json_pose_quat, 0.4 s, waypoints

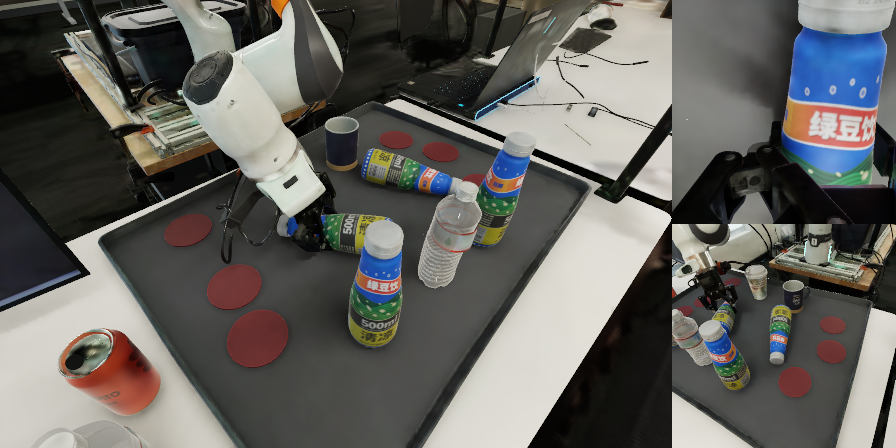R 604 -92 28, 11 38 -92, -59 77 25, 62. Camera 943 -350 477, -55 44 -71, 64 77 -1
{"arm": {"position": [0.604, -0.092, 0.028], "rotation": [0.111, -0.296, 0.933, 0.171], "gripper": 0.062}}

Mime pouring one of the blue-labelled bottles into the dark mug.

{"arm": {"position": [0.604, -0.087, 0.097], "rotation": [0.108, -0.259, 0.947, 0.157], "gripper": 0.022}}
